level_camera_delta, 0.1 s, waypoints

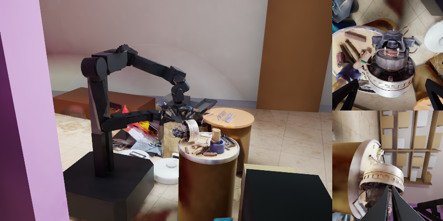R 50 753 1880, 98 16 -11, 15 -99 -6, 5. L 90 685 1770, 12 99 -3, -38 8 92, 99. Camera 869, 0 34 94, 100 0 0

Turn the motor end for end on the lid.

R510504506499501501495 L500502498504504499500
